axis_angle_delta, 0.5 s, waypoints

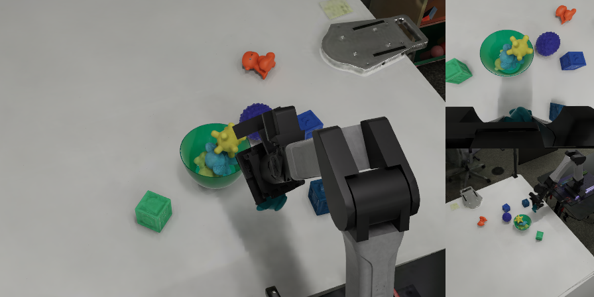R 414 -34 117, 58 4 -81, 12 -99 3, 49. Camera -218 304 1105, 60 -23 -77, -36 -93 0

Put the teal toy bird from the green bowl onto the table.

position: 0.3 -0.9 -4.3; rotation: 0.14 -0.62 -0.77 15.1; gripper: 4.3
